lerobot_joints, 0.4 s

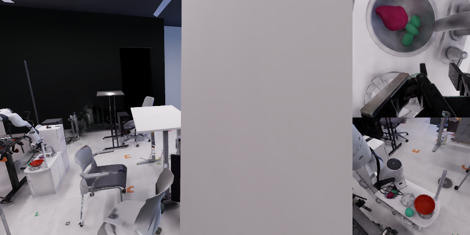R joints -3 73 13 -92 23 173 46, 628 118 126, 14 27 -95, 92 32 23, 36. Camera 1980 -2633 1281, 22 94 -26, 97 -23 0
{"j1.pos": -3.3, "j2.pos": 72.6, "j3.pos": 13.1, "j4.pos": -92.0, "j5.pos": 23.0, "j6.pos": 172.7, "j7.pos": 46.5, "grip.pos": 41}

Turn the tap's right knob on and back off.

{"j1.pos": -2.7, "j2.pos": 79.0, "j3.pos": 13.7, "j4.pos": -82.0, "j5.pos": 28.8, "j6.pos": 173.8, "j7.pos": 56.0, "grip.pos": 41}
